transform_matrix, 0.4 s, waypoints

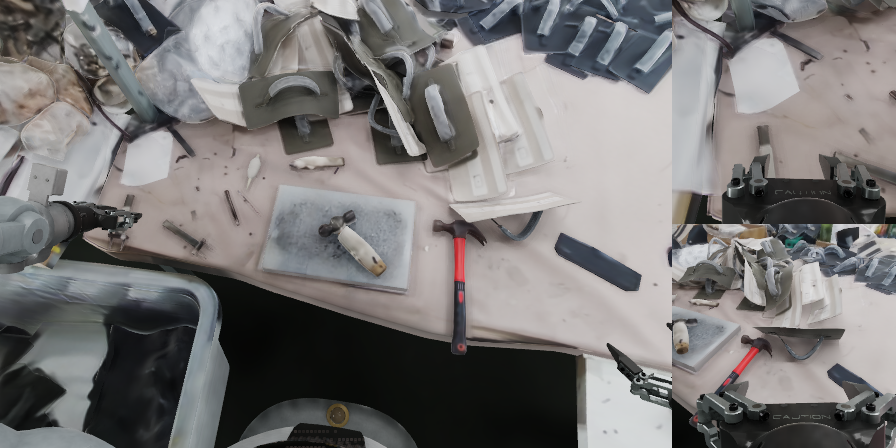R 299 -427 220, 75 35 -56, 42 -91 -1, 101. L 453 475 64, 52 -5 -85, -10 -99 -1, 56. Camera 119 -5 870, 41 6 -91, 14 -99 0
right matrix: 0.517 0.418 0.747 0.299 0.225 -0.908 0.353 -0.427 0.826 -0.014 -0.564 0.220; gripper: 0.101
left matrix: 0.849 -0.104 0.518 0.453 -0.093 -0.995 -0.048 0.475 0.521 -0.008 -0.854 0.064; gripper: 0.056

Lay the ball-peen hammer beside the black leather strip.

left matrix: 0.864 0.064 0.500 0.419 0.056 -0.998 0.030 0.510 0.500 0.002 -0.866 0.051
